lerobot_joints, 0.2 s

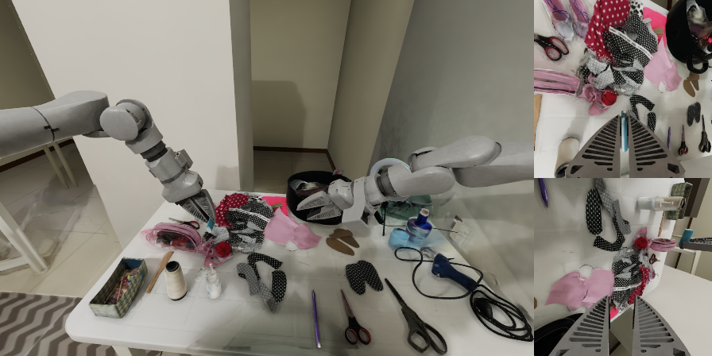R joints 45 -71 -135 -112 -32 22 9, 416 -94 193, 42 63 -65, 0 71 70, 40. L joints -15 66 85 -89 -167 61 57, 381 198 189, 12 -39 -91, 6 -92 39, 10. Base. Camera -119 28 616, 87 0 -49, 1 -100 1
{"right_j1.pos": 44.5, "right_j2.pos": -70.8, "right_j3.pos": -134.8, "right_j4.pos": -112.1, "right_j5.pos": -31.6, "right_j6.pos": 22.0, "right_j7.pos": 8.7, "right_grip.pos": 34, "left_j1.pos": -14.8, "left_j2.pos": 65.8, "left_j3.pos": 84.9, "left_j4.pos": -88.7, "left_j5.pos": -167.2, "left_j6.pos": 61.0, "left_j7.pos": 57.4, "left_grip.pos": 8, "forward.pos": 0.0, "left.pos": 0.0, "turn_left.pos": 0.0}

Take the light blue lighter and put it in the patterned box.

{"right_j1.pos": 47.0, "right_j2.pos": -70.9, "right_j3.pos": -136.7, "right_j4.pos": -112.4, "right_j5.pos": -31.6, "right_j6.pos": 22.0, "right_j7.pos": 8.3, "right_grip.pos": 34, "left_j1.pos": -18.5, "left_j2.pos": 67.4, "left_j3.pos": 90.5, "left_j4.pos": -88.9, "left_j5.pos": -167.6, "left_j6.pos": 62.9, "left_j7.pos": 57.9, "left_grip.pos": 0, "forward.pos": 0.0, "left.pos": 0.0, "turn_left.pos": 0.0}
